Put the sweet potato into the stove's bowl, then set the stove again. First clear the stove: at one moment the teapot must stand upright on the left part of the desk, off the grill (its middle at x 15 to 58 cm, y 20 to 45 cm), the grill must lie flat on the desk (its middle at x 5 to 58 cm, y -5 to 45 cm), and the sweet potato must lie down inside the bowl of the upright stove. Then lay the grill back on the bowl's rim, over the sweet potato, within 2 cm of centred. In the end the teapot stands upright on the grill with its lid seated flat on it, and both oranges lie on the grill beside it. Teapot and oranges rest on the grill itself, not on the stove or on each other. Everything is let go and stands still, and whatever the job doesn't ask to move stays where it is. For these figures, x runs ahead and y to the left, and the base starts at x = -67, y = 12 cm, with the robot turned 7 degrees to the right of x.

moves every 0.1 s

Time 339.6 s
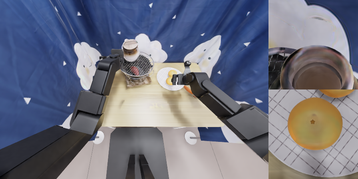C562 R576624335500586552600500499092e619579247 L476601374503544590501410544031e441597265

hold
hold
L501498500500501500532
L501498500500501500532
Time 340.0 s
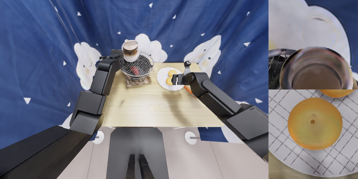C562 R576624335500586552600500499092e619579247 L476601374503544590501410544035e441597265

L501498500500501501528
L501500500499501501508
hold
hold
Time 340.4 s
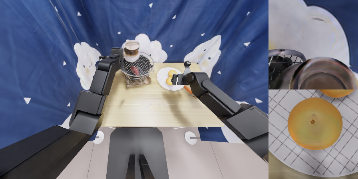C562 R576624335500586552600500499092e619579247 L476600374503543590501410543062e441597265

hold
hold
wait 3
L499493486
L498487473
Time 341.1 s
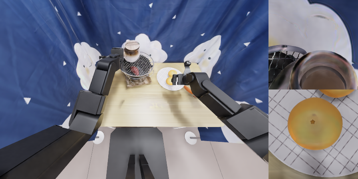C562 R576624335500586552600500499092e619579247 L476600373504545589502411545062e440597266

L498487478
R500507504 L497494474
R500514509 L493494467
R500519511 L491489462501499500500
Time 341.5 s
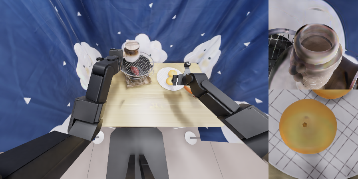C562 R578628337502586552600499499092e618580248 L476594361505544590503410544062e439600258

R495523515500501501500 L486493463503498501500
R494527518 L482496464503498502500
R494526520 L479502463502498504500
R495523518 L478502464502497504500
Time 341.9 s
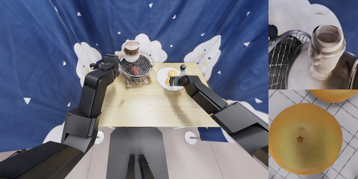C562 R579637341502585552600499498092e614583250 L471592350503541591506409541062e435602248

R496520517 L478503464502497505500
R495519517 L478503464503498504500
R493517516 L477503464503498505500
R493515515 L477505463502498505500
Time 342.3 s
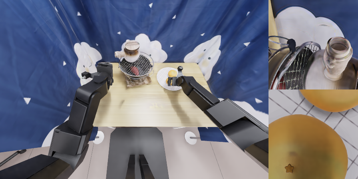C562 R579647347502586552600499498092e609585255 L463593335498537593511408537062e426603233

R493513514 L480504466502498504500
R493514515 L481503471501498504500
R495517515 L483502474501498503500
R497512509500500499495 L488500484501498502500
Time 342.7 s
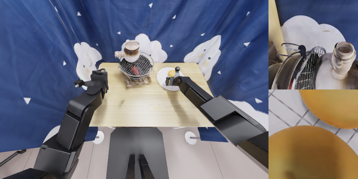C562 R579653351502585552600499498091e606586259 L457594326496535594515407535062e420601223

R498504505500500499495 L494502491
R493496505501499500492 L496500497
R492495505501499501492 L496499497
R491495505501499501492 L496500497
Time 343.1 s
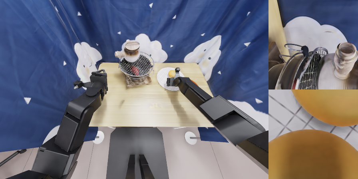C562 R580655351502586552600499497079e605586259 L457594325495534594515407535062e420601221

R492495505501499501492 L496500497
R492495505501499501492 L498501497
R495496504501499500492 L499501497
R496497503500499500492
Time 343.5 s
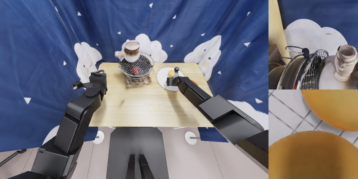C562 R578654352502585552600499498068e605586260 L456595325494535594515408535062e420601220

R498497502500500500492
R500497502500500500492
R500499500500500500495
R501499500500500500495
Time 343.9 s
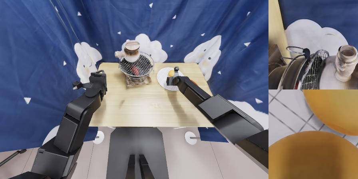C562 R578654352502585552600499498066e605586260 L456595324494535594515408535062e420601220

R500489500501500500506
R501481500502500500500
R499477501504499500500
R504482499e506499491
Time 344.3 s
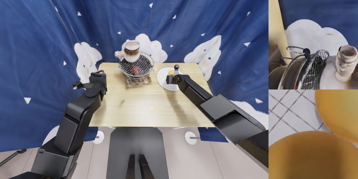C562 R576648354501584555600500499066e605586260 L456595324494535594515408535062e420601220

R506486498
R504489497502501500500
R503492495
R506493494
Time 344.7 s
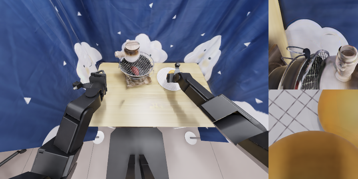C562 R575644354500583556600500500066e606586259 L456595324494535594515408535062e420601220

R508491496
R508491496501501499500
R507492496
R506496496
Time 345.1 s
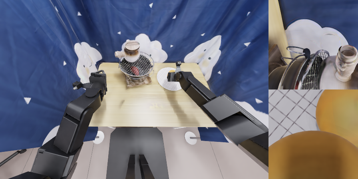C562 R575641354500582557600500499066e607585259 L456595324494535594515408535062e420601220

R507499496
R507500495
R507500495
R507500496
R507500496
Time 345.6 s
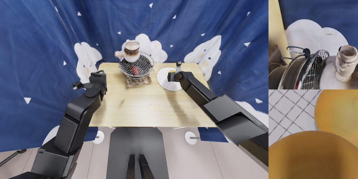C562 R576641354501582557600500499066e607585258 L456595324494535594515408535062e420601220

R505500496
R502499498
hold
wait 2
R496485500502499500500
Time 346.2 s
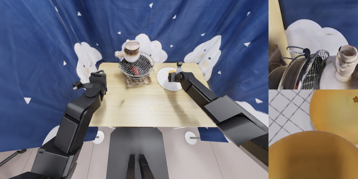C562 R577640353502582557600499499066e608585257 L456595324494535594515408535062e420601220

R492472500504498500500
R485455502507496501500
R482446502509495501500
R478442502509494501500
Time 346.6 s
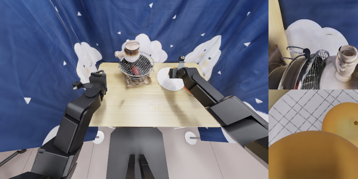C562 R572624353499578563600499503066e611583257 L456595324494535594515408535062e420601220

R476443501508494501500
R468447503508493501500
R461450504508492501500
R457460506506493501500e484503516
